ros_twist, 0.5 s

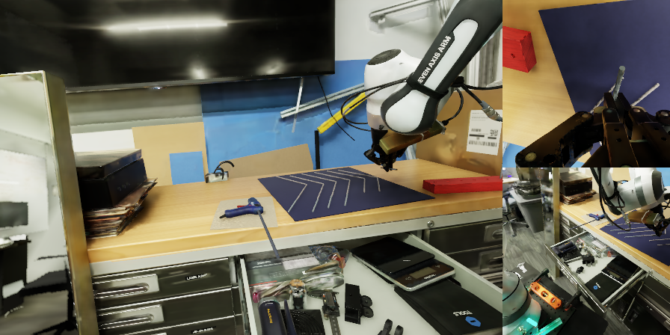R 626 -269 99, 28 -42 -86, 32 89 -33, 4. Camera 73 357 298, 92 -31 -23, -33 -94 -7

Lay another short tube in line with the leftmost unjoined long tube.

twist: {linear: {x: 0.022, y: 0.069, z: -0.005}, angular: {x: 0.27, y: -0.20, z: -0.39}}
gripper: {position: 0.000}
